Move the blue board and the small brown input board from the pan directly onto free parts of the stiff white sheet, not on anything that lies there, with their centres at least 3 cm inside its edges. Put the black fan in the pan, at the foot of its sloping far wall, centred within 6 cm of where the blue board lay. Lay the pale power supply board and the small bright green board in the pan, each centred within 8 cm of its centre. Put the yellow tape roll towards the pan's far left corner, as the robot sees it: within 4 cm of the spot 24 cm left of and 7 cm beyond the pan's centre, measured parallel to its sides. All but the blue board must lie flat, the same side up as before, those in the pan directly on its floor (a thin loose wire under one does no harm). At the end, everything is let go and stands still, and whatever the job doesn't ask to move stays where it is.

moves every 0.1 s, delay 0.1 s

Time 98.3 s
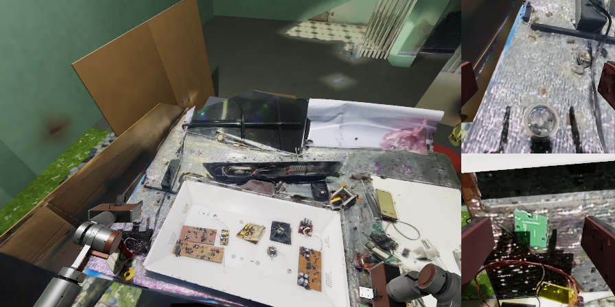C546 R612713287499600501529499596061e575651215 L395705374498568573600501502084e393658235 E500547

R501500498
hold
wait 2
L504499500499502501500e496500502
L514496500497509504500e486498507
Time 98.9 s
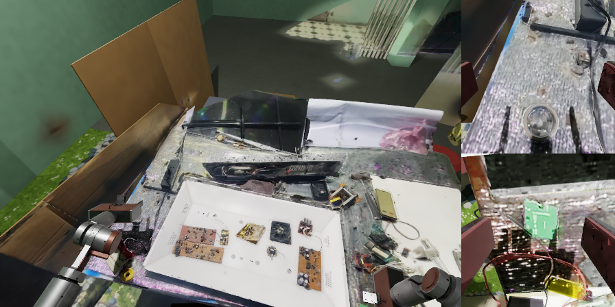C546 R613713284500600499530501596061e575651213 L395705374499568573600501501084e392658236 E500547

L526494496495519509500e473496514
L535495487492527513500e461493519
L538500473489533516500e454488524
L535507456486538519500e449483526
